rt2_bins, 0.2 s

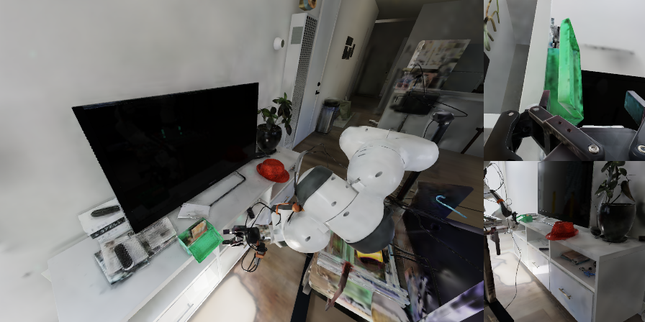R 456 314 250, 78 62 9, -14 2 99, 87. Camera 163 674 958, 41 -74 -53, -87 -50 2

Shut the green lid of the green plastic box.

0 129 129 128 128 128 128 12
